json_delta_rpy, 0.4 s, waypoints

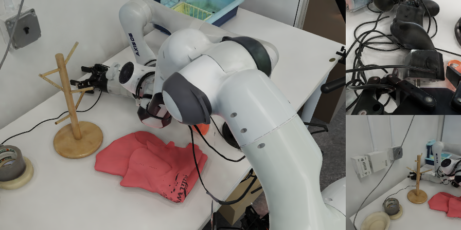R 651 -285 32, -9 -65 -75, -100 8 6, 87. Camera -79 414 974, 55 -47 -69, -65 -76 0

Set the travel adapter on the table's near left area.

{"arm": {"position": {"x": 0.5, "y": -9.0, "z": -5.4}, "rotation": {"roll": -0.6, "pitch": 0.1, "yaw": 0.2}}}
